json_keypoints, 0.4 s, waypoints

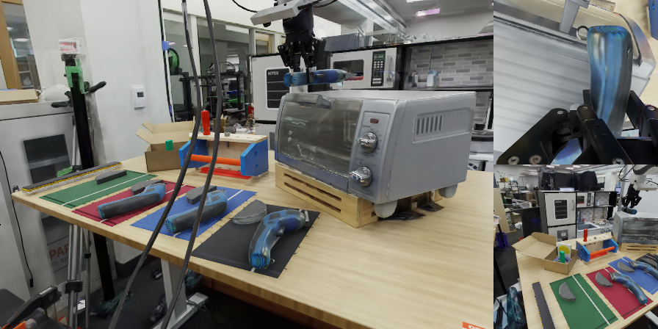R 779 -87 287, 15 -5 -99, 30 95 0, 34. Camera -16 -410 305, 81 52 -28, 53 -85 -5
{"arm": {"points": [761.0, -81.0, 405.4, 770.8, -112.3, 286.8, 787.1, -60.7, 286.9]}}

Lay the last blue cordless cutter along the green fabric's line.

{"arm": {"points": [668.4, 58.0, 414.9, 677.9, 46.1, 295.5, 681.7, 66.1, 295.5]}}
